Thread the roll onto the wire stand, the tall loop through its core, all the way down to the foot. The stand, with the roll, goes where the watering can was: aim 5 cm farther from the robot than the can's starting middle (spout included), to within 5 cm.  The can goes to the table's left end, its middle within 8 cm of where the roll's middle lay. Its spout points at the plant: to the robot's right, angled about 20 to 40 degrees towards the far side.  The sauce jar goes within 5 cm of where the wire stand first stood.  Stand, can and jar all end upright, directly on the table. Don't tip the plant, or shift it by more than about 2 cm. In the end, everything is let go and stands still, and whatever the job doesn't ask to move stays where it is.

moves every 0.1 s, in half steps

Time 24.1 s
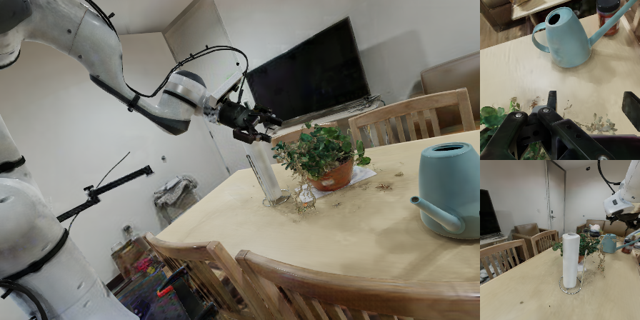C513 R523532410565562456428530437066e416426363

R601564378547566522500
R605574385547568518492
R609582391547568514500
R614588395544570510492
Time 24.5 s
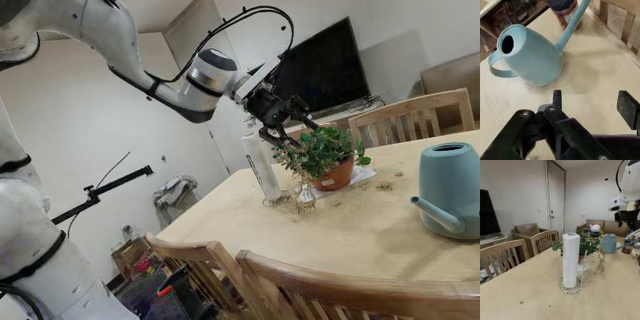C513 R535538390545576453411534469057e423428361

R616592397544572506495
R618596399542574502495
R620600401542574496500
R618608405536570492500
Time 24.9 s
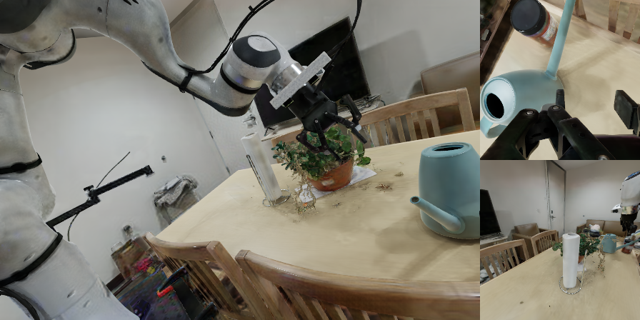C513 R551551368525587457408535518052e438435360

R614614409532566491500
R593610432524550491500
R576602455518534493500
R551574484512518495500
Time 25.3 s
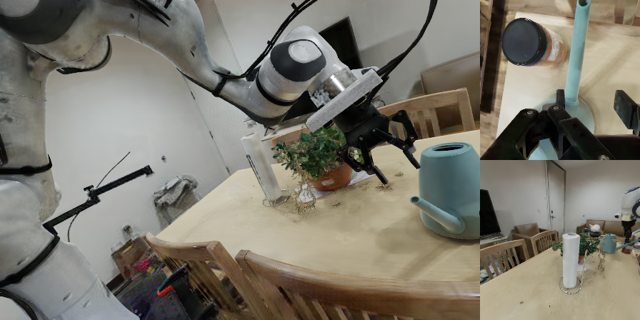C513 R561565355518590461418536544051e450444359

R536546504508508498500
R525524513506504500500
R519514515
R515512513
